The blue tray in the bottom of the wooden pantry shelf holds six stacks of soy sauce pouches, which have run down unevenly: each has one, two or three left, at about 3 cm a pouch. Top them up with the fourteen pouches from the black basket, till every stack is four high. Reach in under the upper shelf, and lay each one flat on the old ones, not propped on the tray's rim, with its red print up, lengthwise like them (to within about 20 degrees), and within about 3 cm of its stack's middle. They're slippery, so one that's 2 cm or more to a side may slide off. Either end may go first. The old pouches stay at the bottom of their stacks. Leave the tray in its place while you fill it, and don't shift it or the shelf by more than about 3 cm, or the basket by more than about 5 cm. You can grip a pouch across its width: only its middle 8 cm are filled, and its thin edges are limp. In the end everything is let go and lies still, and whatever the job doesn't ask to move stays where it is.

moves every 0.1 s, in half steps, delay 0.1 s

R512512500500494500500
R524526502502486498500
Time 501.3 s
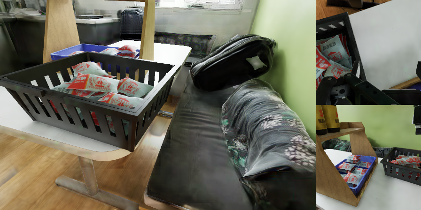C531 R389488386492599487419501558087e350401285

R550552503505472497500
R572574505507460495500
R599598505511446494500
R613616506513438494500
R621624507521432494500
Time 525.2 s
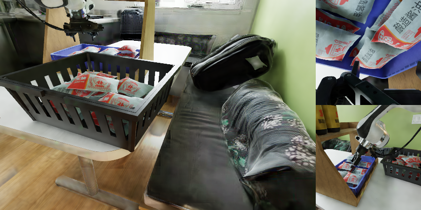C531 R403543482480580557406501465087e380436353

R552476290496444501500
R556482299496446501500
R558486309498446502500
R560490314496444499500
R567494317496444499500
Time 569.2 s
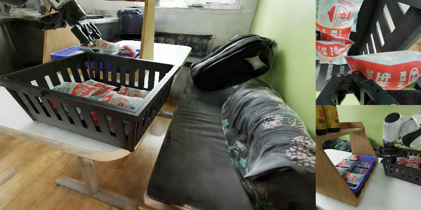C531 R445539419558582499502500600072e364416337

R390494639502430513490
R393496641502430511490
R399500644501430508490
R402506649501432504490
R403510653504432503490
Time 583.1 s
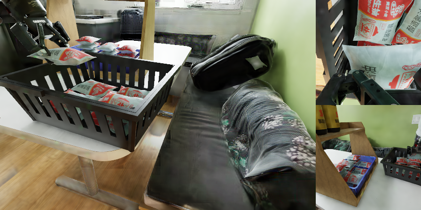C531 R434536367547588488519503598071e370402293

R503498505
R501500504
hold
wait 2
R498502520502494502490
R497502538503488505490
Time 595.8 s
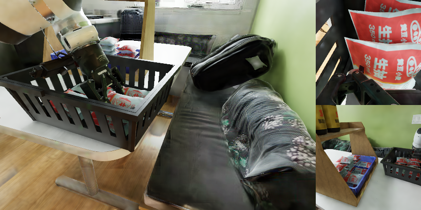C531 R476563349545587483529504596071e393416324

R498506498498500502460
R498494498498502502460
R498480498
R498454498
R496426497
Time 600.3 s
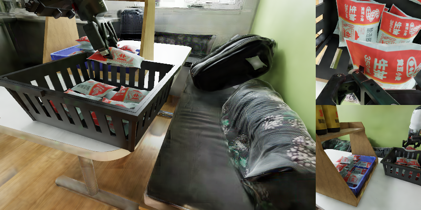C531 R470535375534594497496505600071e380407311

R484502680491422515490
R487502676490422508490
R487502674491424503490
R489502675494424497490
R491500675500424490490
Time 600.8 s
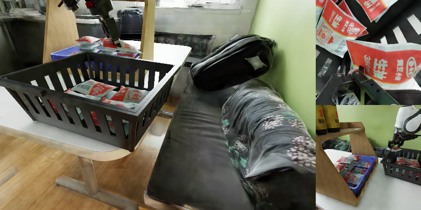C531 R465535406527596509453505588071e384412322

R493500676505424485490
R496500680514426480490
R498500681522426478490
R501502679531428477490
R501502677535428476490
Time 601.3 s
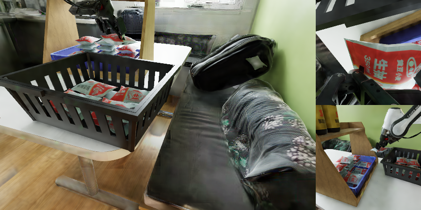C531 R459535439527592529419506558071e390421333

R504504673540430479490
R503504675544432481490
R507510676541446485490
R511514679537458488490
R513528677524474490490
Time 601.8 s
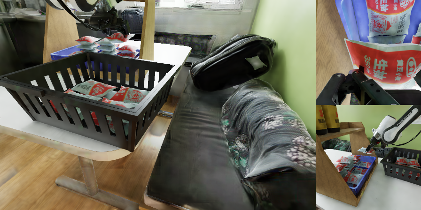C531 R456537468517580557403505523071e404436340

R511538679516484493490
R508544658509490494490
R508546640505492493490
R509538607504494491490
R514532582502494490490
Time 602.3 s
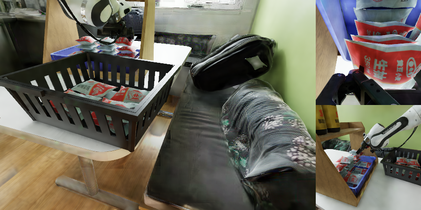C531 R456545492512575565401502517071e408460351

R514520559502496488490
R512510547502496488490
R506500534500494490490
R498502524498494489490
R493502519497494491490
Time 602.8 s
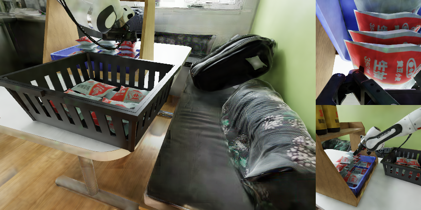C531 R459549500513574566402502517071e406472356

R489504516497494491490
R487504514497492491517
R487504514497492491517
R488504512497494493517
R492502509497496493510
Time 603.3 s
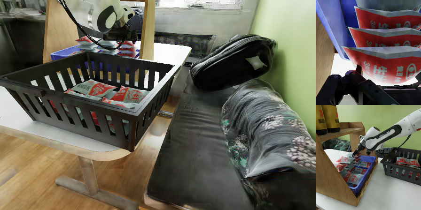C531 R459549501514573567401504516082e405474357

R498502502
R503506496
R503506494
R503506494
R501504496
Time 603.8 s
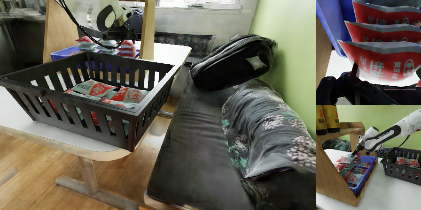C531 R458549502515574566401507514087e404475358

R501502496
hold
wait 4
R499490486498508502500
R497482473493512503500
R492468454487520504500
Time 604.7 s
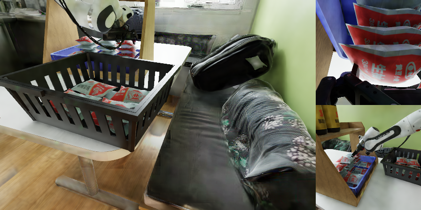C531 R459549501516574565402506516087e403473357

R484454440483526503500
R479446425479532504500
R477444411477534506500
R477448390474540510500
R478450372472546511500
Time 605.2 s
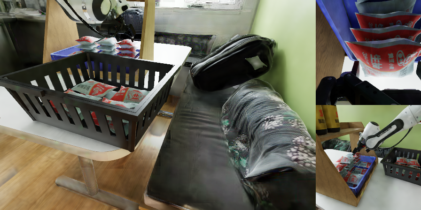C531 R457542494525581554406506533087e398458356

R473452345469556517500
R469452324468564519500
R462456304469570523500
R458460293473574526500
R455468287477576528500
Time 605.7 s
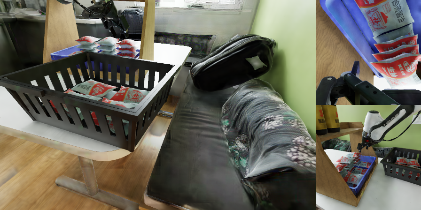C531 R456535472531590530422507562087e389439352

R451474284483578529500
R447480285489578528500
R443484287493580529500
R438498288497580528500
R436510291502580525500
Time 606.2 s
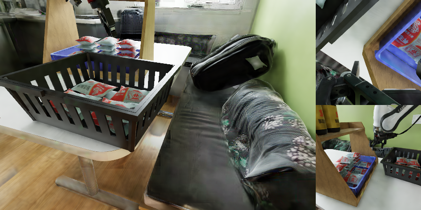C531 R453531437528596505460507591087e382421339

R434538299504580521500
R433562309507582519500
R436592336509580516500
R443614364512578512500
R451618400513568508500
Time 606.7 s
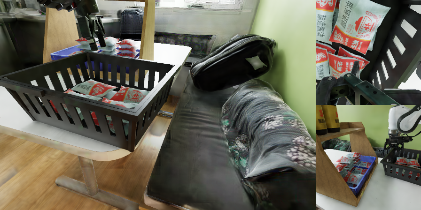C531 R448540404519598493509505599087e378412327

R458614426511560506500
R468592454509546504500
R475574471509536504500
R482548489508522503500
R487528496508514503500
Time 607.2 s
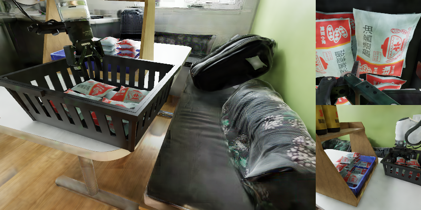C531 R443558390515598490540503591087e380414329

R488514500506508503500
R487508502506506503500
R487508502506504503500
R487508502506504503500
R490508500
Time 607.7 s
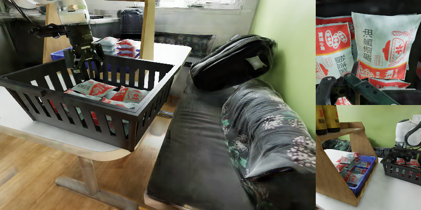C531 R443559391515599491543502590087e380414330

R492506497
R496504497
hold
hold
hold
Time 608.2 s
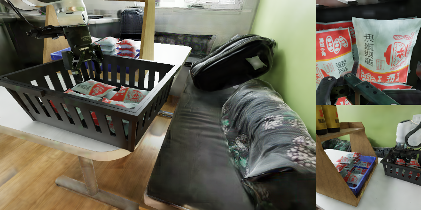C531 R442560390514599493544501590087e380414330

hold
hold
hold
R502508500500500498500
R502516500501500496500
R504532499
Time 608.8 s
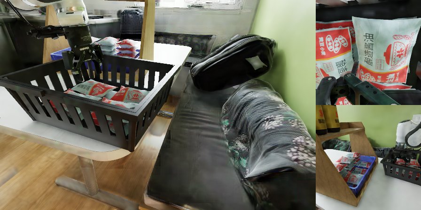C531 R442560391514599493543500590087e380415331

R505548497
R507556495
R507558495
R509554497
R510546500
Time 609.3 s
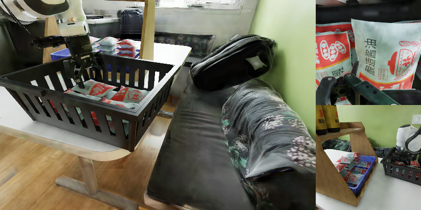C531 R442567390515599493542500591087e381418335

R509534504
R511524506
R509518504
R507514505
R507510505
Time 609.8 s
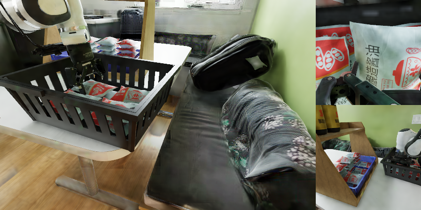C531 R442572389516599493543500591087e382421338

R507508505
R507508505
R507506505
R505504505
R503502505
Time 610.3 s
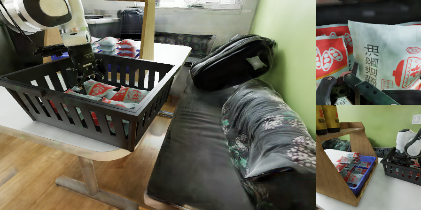C531 R443573389516599493543500590087e383421339

R499502504500502500460
R498502502500502500460
R498500502498500500460
R496502499498500500460
R496502497498500500460
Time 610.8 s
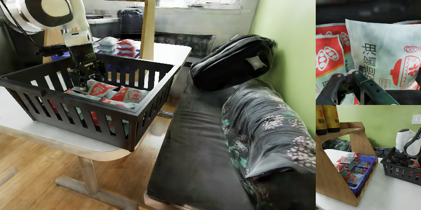C531 R444573390516599494543499590072e383422339

R496502497498500500460
R496486497498500500460
R496472497
R496436497
R496400497
R496354497
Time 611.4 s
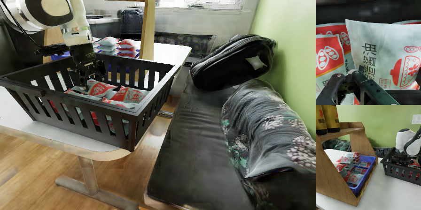C531 R444572390515599493543499590072e383421337

R495320495
R494316491
R491328484
R489364480
R488398477
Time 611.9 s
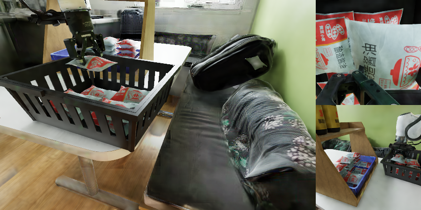C531 R445545392515599494544499590072e378411324

R490436478
R489462480
R491476480
R491482480
R491482482
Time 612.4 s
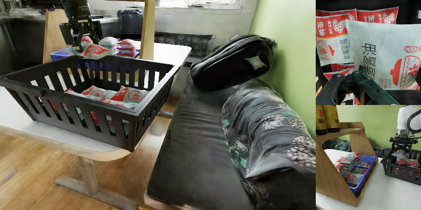C531 R444539392515599494544499590072e376407318

R493480482
R492480486
R494482489
R495488493
R497494495
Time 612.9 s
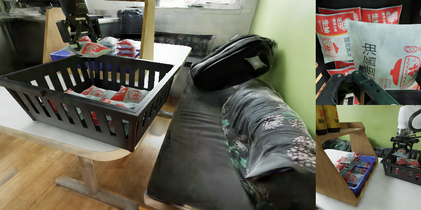C531 R443537390516598493543500590072e375407316

hold
R502504500
R504504503
R503504505
R503504505
R503504505
R503504505
R503504505
R503504505
R495504517500494500490
R486504532500488500490
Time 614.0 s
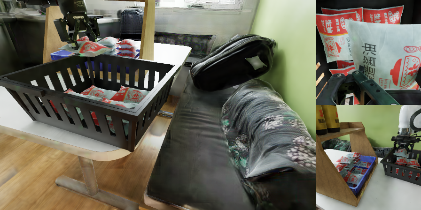C531 R443536389516598493543500590071e374406315

R471504560500472500490
R459506580500458500490
R444508606500442500490
R435512623502430500490
R429514636502424500490
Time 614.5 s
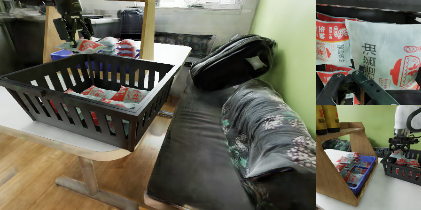C531 R434537402517598496520501598071e373408320

R428516640502422500490
R428516642502420502490
R428518643502420502490
R429518646501420504490
R427520647503422505490
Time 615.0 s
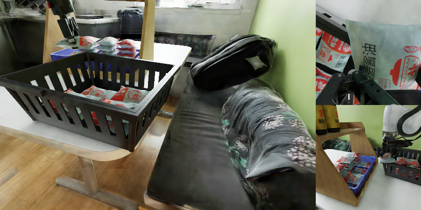C531 R418539426518598503470502595071e372413330

R427522649503422505490
R426524651503422505490
R428528652503420505490
R430530654503420507490
R432536652503420507490
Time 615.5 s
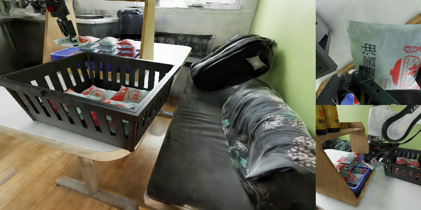C531 R403543450515598511428503569071e372421342

R436540651501422506490
R445548638501428506490
R452552630501432506490
R471556605501442506490
R487558585501452506490
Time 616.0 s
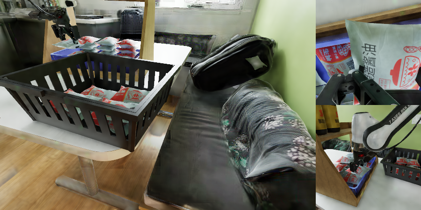C531 R391550470508598516406502535071e374434353

R501548561501464504490
R508538544501472504490
R510522532501480504490
R508510526501486504490
R504500521501490504490
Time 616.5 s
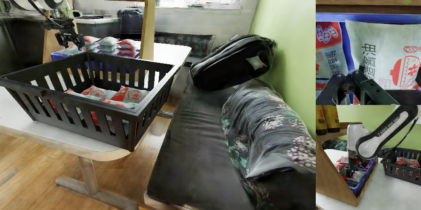C531 R390560478504599516401501517071e376445360

R503500515502492502490
R502498513502494502490
R502498511
R502498511502496502516
R502498511502496502516
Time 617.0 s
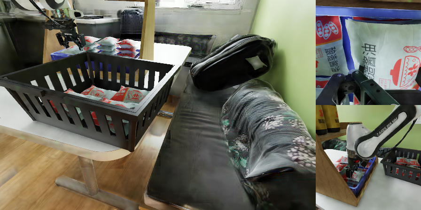C531 R390560479504599517401501515071e377446361

R503500509502496502516
R503500505500498502510
R500506498
R499510496
R497510495
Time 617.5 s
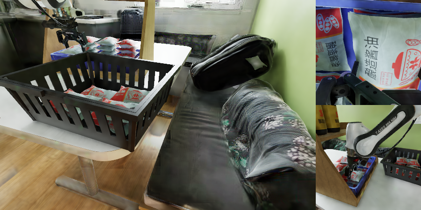C531 R391559481502598518401500513087e378447361

R496506497
hold
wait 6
R498486489
R497474481
R498450457
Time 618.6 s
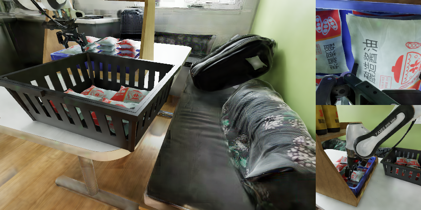C531 R390560481502599517401500513087e378447360

R500430433
R514420389500490500500
R526416354500482502500
R542426325500468502500
R551436308502456502500
